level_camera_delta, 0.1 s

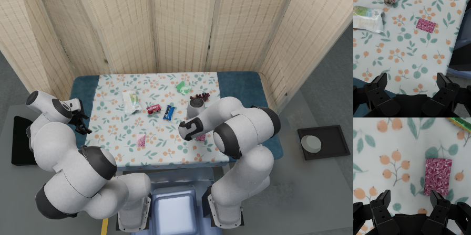R 104 1195 565, 0 100 -1, 99 0 -16, 67. L -458 999 511, 32 94 12, 37 -1 -93, 85. Camera 1264, 1 87 49, 100 -1 0

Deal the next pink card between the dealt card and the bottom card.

R540500505500502500499 L500500500500500500500
